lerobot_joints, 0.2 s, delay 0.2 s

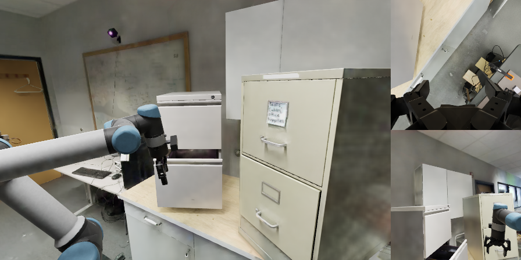R joints -214 -119 114 -94 -85 19, 351 -54 375, 18 -3 -98, -78 -61 -13, 85. Camera -200 -565 749, 82 52 -24, 53 -85 -4
{"j1.pos": -214.3, "j2.pos": -119.4, "j3.pos": 113.8, "j4.pos": -93.9, "j5.pos": -85.4, "j6.pos": 18.7, "grip.pos": 100}

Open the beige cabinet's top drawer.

{"j1.pos": -235.2, "j2.pos": -119.0, "j3.pos": 110.4, "j4.pos": -105.2, "j5.pos": -70.6, "j6.pos": 26.7, "grip.pos": 100}
